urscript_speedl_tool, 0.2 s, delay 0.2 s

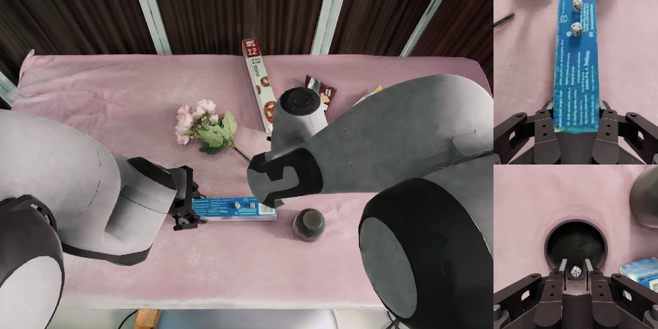R 84 833 343, 1 100 -1, -27 -1 -96, 20. L -128 847 256, 50 86 2, 3 0 -100, 43. Camera 872, -2 91 41, 100 2 0

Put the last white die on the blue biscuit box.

speedl(in_tool([-0.006, -0.001, 0.010, 0.00, 0.00, 0.00]), a=5) # right
rq_move(195) # right
speedl(in_tool([0.000, 0.000, 0.000, 0.00, 0.00, 0.00]), a=5) # left
rq_move(126) # left
